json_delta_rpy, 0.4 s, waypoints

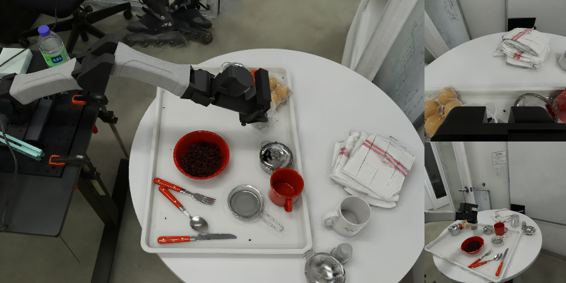R 692 62 115, 84 16 -53, 12 -99 -10, 5. Camera 599 -579 1030, -5 52 -85, 100 9 0

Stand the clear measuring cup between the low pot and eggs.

{"arm": {"position": {"x": -4.9, "y": -2.7, "z": -23.6}, "rotation": {"roll": -0.1, "pitch": 1.9, "yaw": 1.7}, "grip": 0.00}}
